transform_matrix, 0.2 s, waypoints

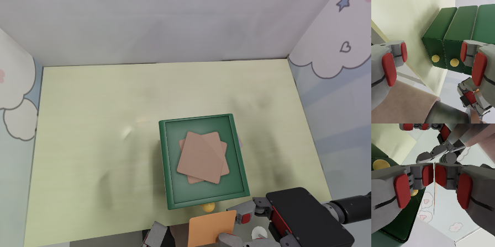R 141 -1 201, -4 100 -3, -65 0 76, 9. L 139 136 91, 75 -50 -44, 36 -24 90, 106. Camera 285 102 629, 26 -14 -95, -11 -99 12
right matrix: -0.762 -0.647 -0.039 0.141 -0.048 -0.003 0.999 -0.001 -0.646 0.762 -0.029 0.201; gripper: 0.009
left matrix: 0.554 0.363 0.749 0.139 0.832 -0.242 -0.498 0.136 0.000 0.900 -0.436 0.091; gripper: 0.106

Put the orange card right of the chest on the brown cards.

right matrix: -0.858 -0.504 -0.096 0.141 -0.095 -0.026 0.995 0.004 -0.504 0.863 -0.025 0.217
left matrix: 0.555 0.371 0.745 0.136 0.832 -0.242 -0.500 0.135 -0.005 0.897 -0.442 0.089
